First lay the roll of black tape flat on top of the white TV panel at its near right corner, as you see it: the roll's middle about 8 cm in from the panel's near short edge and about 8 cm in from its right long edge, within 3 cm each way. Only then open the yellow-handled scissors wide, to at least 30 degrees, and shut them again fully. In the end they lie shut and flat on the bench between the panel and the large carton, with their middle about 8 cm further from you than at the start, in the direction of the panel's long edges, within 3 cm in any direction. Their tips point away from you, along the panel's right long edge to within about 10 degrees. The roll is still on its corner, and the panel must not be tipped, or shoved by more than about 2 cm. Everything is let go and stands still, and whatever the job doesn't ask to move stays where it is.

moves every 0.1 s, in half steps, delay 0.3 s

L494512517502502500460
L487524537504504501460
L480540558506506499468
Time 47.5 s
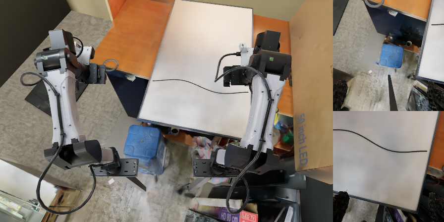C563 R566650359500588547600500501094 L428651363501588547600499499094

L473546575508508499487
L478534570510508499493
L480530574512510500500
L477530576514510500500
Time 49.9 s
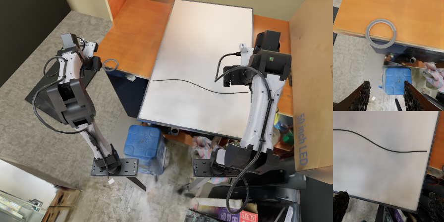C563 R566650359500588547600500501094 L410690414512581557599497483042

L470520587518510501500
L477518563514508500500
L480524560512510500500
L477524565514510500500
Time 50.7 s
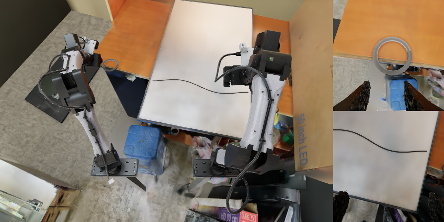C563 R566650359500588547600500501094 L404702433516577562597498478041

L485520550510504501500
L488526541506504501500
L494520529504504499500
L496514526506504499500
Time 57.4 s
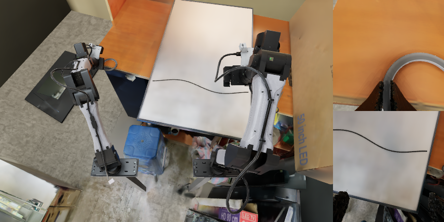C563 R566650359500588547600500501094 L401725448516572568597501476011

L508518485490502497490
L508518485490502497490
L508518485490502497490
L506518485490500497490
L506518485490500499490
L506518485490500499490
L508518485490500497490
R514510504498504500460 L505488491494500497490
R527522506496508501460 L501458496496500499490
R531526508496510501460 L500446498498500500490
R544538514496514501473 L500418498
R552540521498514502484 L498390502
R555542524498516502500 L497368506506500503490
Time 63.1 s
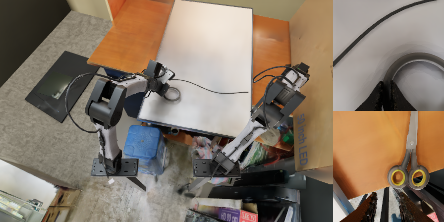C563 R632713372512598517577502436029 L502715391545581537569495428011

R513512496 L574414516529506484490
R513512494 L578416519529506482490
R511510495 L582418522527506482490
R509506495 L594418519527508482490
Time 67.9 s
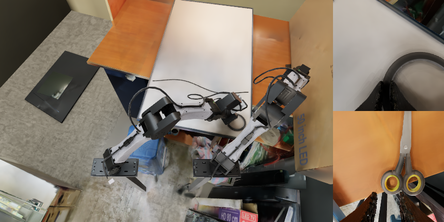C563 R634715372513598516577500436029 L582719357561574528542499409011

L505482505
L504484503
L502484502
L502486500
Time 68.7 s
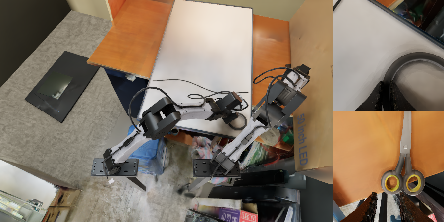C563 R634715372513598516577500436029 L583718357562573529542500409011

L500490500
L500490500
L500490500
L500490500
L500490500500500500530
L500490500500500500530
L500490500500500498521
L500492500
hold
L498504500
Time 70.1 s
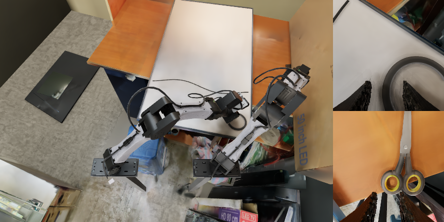C563 R634715372513598516577500436029 L583716357563572529542500409039

R521526495 L487430494
R512528500 L462448483495500505500
R502534500502496498500 L437474471494500511500
R498538500 L424494463492500513500
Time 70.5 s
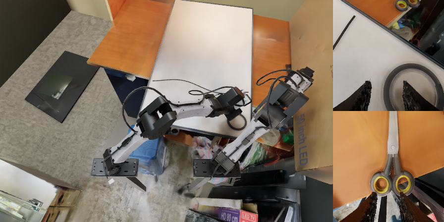C563 R639716369515597516574500433029 L584703358566569531542500409039

R494538497 L415504460492500513500
R496534497 L413512460494500511500
R494530497 L416518462494500511500
R494526497 L424510463495500505500
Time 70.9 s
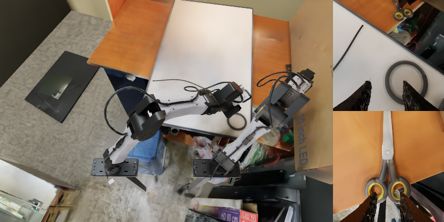C563 R640719370516597517574499433029 L576694354566569531542500409039

R494522497 L434504469
R492520497 L439504471
R492520497 L455504477
R492516499 L464508481
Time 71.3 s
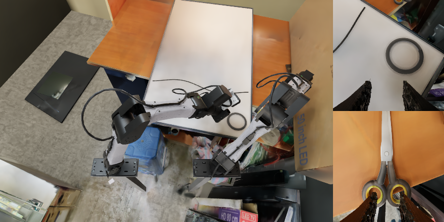C563 R640720370517597517574499433029 L562693348563572529542500409039

R496510501 L470514484
R497504504 L472516486
L476516486
L479516489
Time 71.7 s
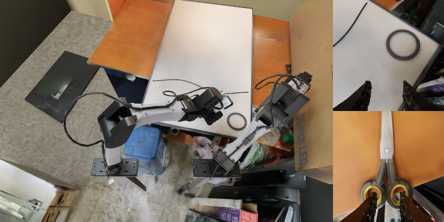C563 R639722369516597517575499434029 L555691344564571530542500409039

L482516487
L481518489
L480518487
L485520490
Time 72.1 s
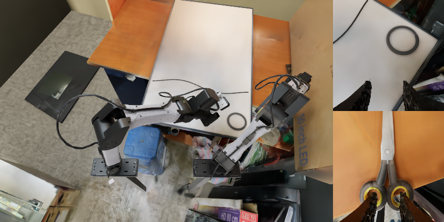C563 R639722369516597518575499434029 L552690343564571530542500409039

L491520493
L495522495
L495522495
L495522495
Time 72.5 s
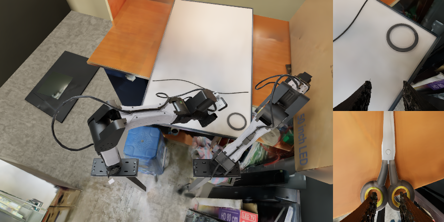C563 R639722369516597518575500434029 L550689342564571530542500409039

L495524495
L497520495
L501512496
L502508498
L502508498
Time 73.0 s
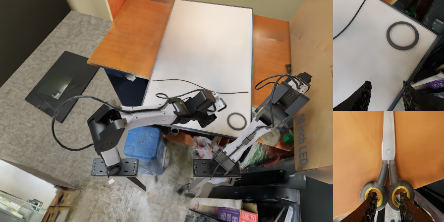C563 R639722369516597518575500434029 L549691342563572529542500409039

L500508498
L500508498
L500508498
L500508500
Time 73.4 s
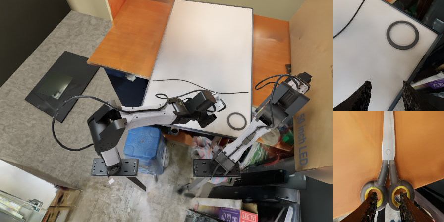C563 R639722369516597518575500434029 L549691342563572529542500409039

L500508500
L500508500
L500506500
L500506500
L500506500
L500506500
L500506500
L500506500
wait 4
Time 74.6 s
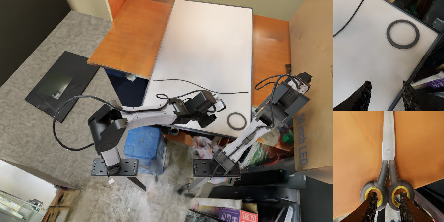C563 R639722369516597518575500434029 L549692342563572529542500409039

R498504498
R496510497498502502500
R498512498
R500514500
R498518498497502504500
R498516498
R500516500
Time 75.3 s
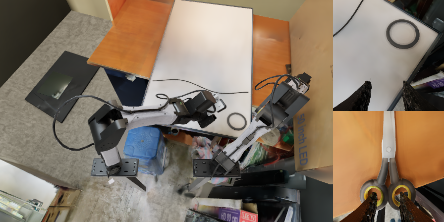C563 R639724369515597517575500434029 L549692342563572529542500409039

R500512500
R500514500498502502500
R502516500
R502516500
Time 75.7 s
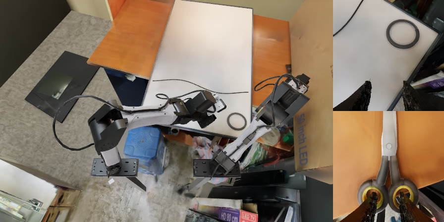C563 R638725368514598516575500434029 L549692342563572529542500409039

R500500500500500500500
hold
R500498500
hold
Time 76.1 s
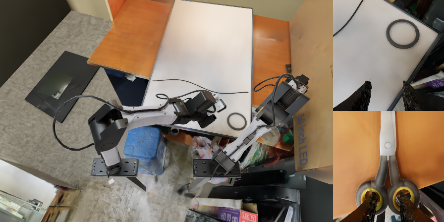C563 R638726368513598515575500434029 L549692342563572529542500409039

R500498500500500500482
R500498500500500500482
R500498500500500500491
R500500498500500500493
R500498498500500500493
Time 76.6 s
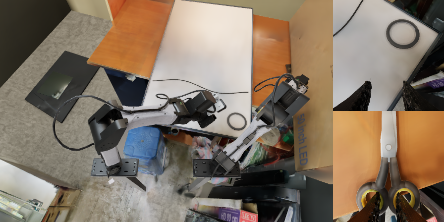C563 R638726368513598515575500434019 L549692342563572529542500409039

R500500498500500500493
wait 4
R502492502
R503484505
R507474511500490500490
R513464520500480498490
R522460531502470498490
R525466538502462498490
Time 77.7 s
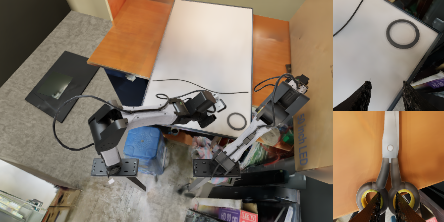C563 R638726368513598515576500434019 L549692342563572529542500409039

R521480539500460500490
R517492539500458502490
R515498538500456502490
R517498539500456502490
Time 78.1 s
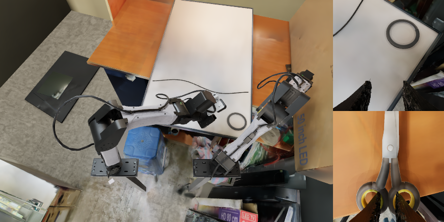C563 R642722374512598518585500448019 L549692342563572529542500409039

R515498536500458502490
R513498534500462500490
R507498525500466502490
R503498519502472502490
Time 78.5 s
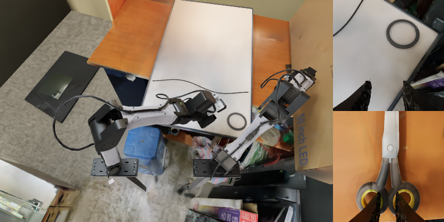C563 R646724379508598519593500462019 L549692342563572529542500409039

R504498517502478502490
R502498516502482502490
R503496519502486502490
R504496517502490502490
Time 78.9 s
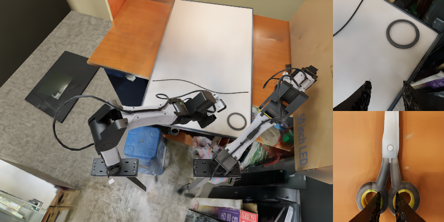C563 R647726382505598520597500475019 L549692342563572529542500409039

R504500515502492502490
R501500510502494502490
R499500508
R499500508
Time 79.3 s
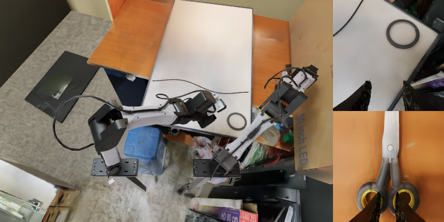C563 R649726384505598520598500478019 L549692342563572529542500409039

R499500508
R499500508
R497500506
R497500504
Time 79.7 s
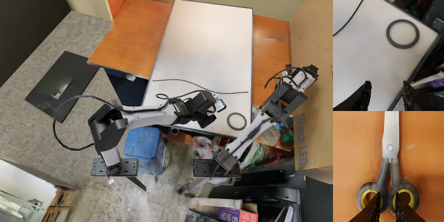C563 R649726384504598520598500479019 L549692342563572529542500409039

hold
hold
hold
hold
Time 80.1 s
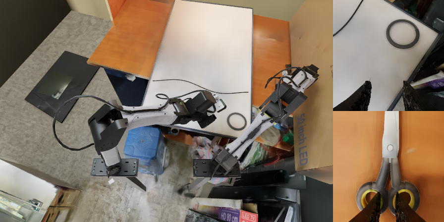C563 R649726385504598521598501481019 L549692342563572529542500409039

R498500500500500500540
R498500500500500500540
R498500498500500500540
R500500498500500500524
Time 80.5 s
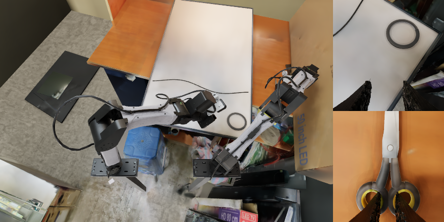C563 R649726385503598521598501481032 L549692342563572529542500409039

R500500498498500500515
hold
hold
hold
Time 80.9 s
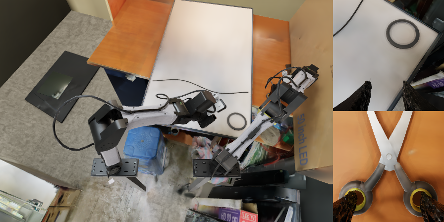C563 R649726385503598522598501481079 L549692342563572529542500409039

hold
hold
hold
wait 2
R500500500500500498460
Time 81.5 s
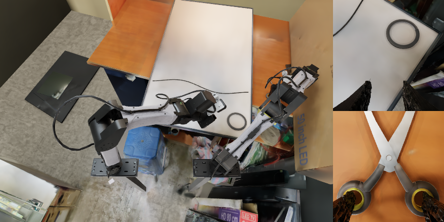C563 R649726385503598521598501481079 L549692342563572529542500409039

R500500500500500498460
R500500500500500498460
R500500498500500498471
R500500498500500498481
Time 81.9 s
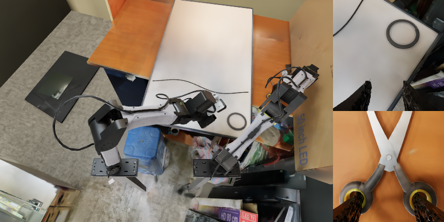C563 R648726385503598521598501481041 L549692342563572529542500409039

R502500498500500498492
R500500498500500498493
R499500496500500500493
hold
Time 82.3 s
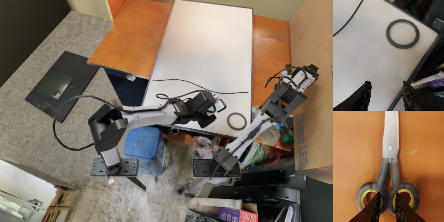C563 R648726385503598521598501481019 L549692342563572529542500409039

hold
hold
hold
hold
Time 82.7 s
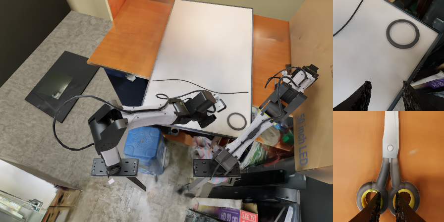C563 R648726385503598521598501481019 L549692342563572529542500409039

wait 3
R499500496498500500514
R499500496498500500510
R500500498498500500505
R503500496
hold
hold
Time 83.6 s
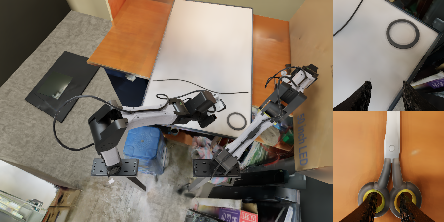C563 R648726385503598521598501481029 L549692342563572529542500409039

hold
R506488503504502499500
R509478507507500495500
R512458512509500491500
R516440514512500488500
R518420515514500486500
R522398517519500482500
R522380519521500479500
R520374519521500477500
R503384506520500487500
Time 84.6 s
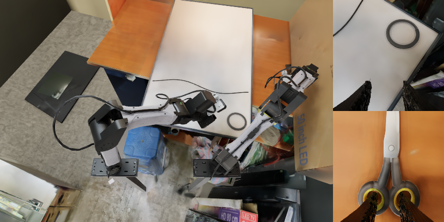C563 R648724385504597522598500481028 L549692342563572529542500409039

R487400494519500497500
R472412484518500504500
R461416478519498511500
R474428486517500508500
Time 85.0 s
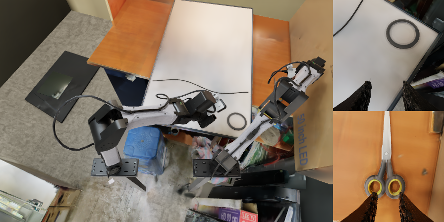C563 R648710386510595528598495481028 L549692342563572529542500409039

R487440494515500506500
R494454503514500504500
R493462505512498504500
R497462506512500502500
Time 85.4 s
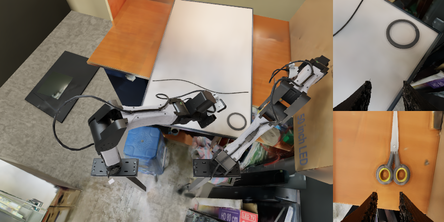C563 R645705383507595531598498481028 L549692342563572529542500409039

R499460506512500502500
R501462506512500500500
R503464506510500497500
R505470507509500495500
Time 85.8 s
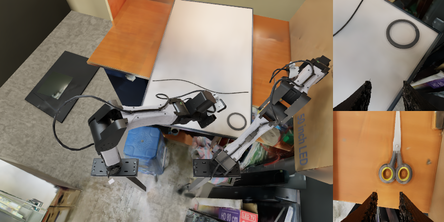C563 R644705383505595532598501481028 L549692342563572529542500409039

R503482506
R503494505
R504502503
R504504503
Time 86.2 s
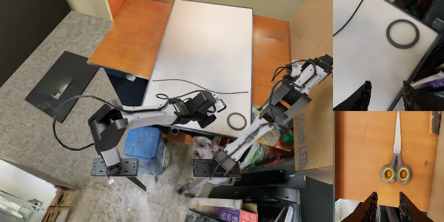C563 R644700383505593536598502481028 L549692342563572529542500409039

R504502503
R504502503
R502504502
R502506500
R502506500
R502506500
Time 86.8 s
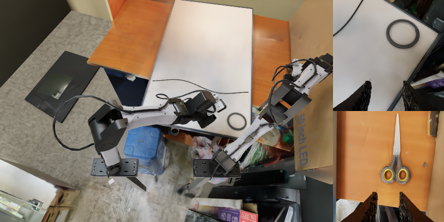C563 R644699383506593536598501482028 L549692342563572529542500409039

R502506500
R502506500
R502506500
R500506500
R500506500
R500506500
R502506500
R502506500
R500506500
R500506500
R500506500
R500506500
R500506500
R500506500
R500506500
R498506498
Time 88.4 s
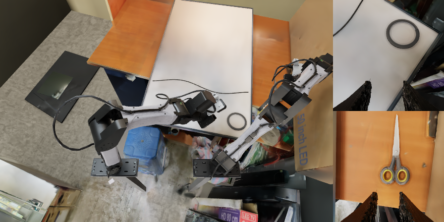C563 R644699383506593537598501482028 L549692342563572529542500409039

done
